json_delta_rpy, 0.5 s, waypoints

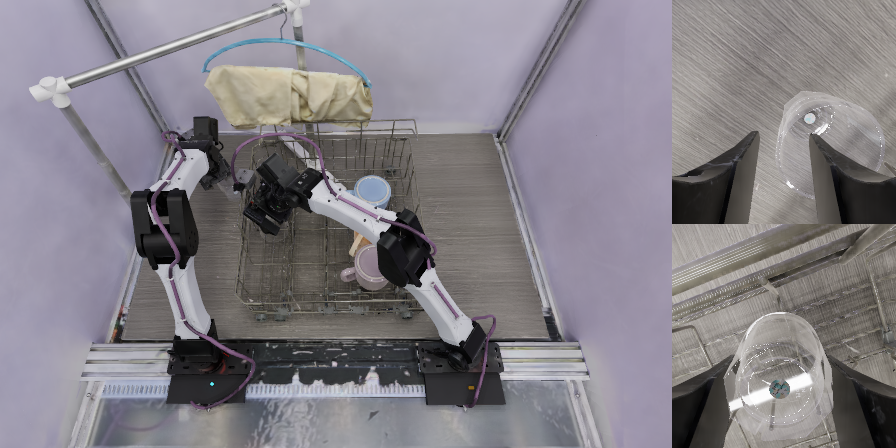R 342 172 124, 20 61 -77, 94 -33 -2, 71. L 495 348 91, 46 30 -84, 62 -78 6, 43. Camera -164 -9 970, 50 0 -87, -1 -100 -1

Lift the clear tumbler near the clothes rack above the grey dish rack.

{"right": {"position": {"x": -0.8, "y": 3.1, "z": -18.3}, "rotation": {"roll": 2.1, "pitch": -1.6, "yaw": 1.3}, "grip": 0.62}, "left": {"position": {"x": 0.5, "y": -0.4, "z": -16.2}, "rotation": {"roll": -0.2, "pitch": 1.1, "yaw": -1.2}, "grip": 0.00}}
